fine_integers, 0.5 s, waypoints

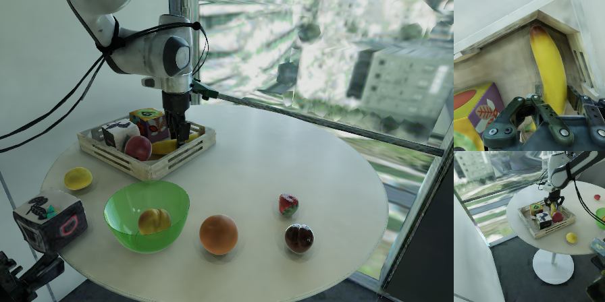R 695 119 30, -1 1 -100, -43 -90 0, 46. Camera 153 -404 430, 73 47 -49, 56 -83 4
69475,11872,2952,-30604,6909,129,4574

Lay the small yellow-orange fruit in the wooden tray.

66318,9640,8881,-29171,11624,54,4550
